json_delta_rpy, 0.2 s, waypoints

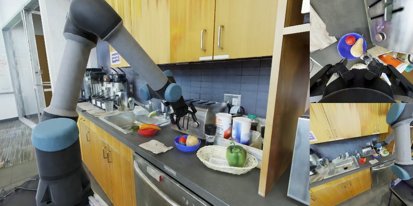R 586 -10 137, 26 -34 -90, 89 -29 36, 85. Camera -55 -538 416, 61 77 -19, 78 -63 -2

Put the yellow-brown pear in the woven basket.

{"arm": {"position": {"x": 0.6, "y": -2.3, "z": -28.0}, "rotation": {"roll": 1.2, "pitch": -1.3, "yaw": -4.0}}}
